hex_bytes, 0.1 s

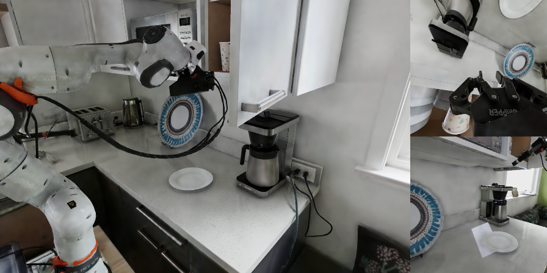R 5 157 940, 44 57 70, -90 21 39, 40. Camera 643, -1 36 93, 100 2 0

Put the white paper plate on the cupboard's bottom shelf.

87188285082E8507CC8B4
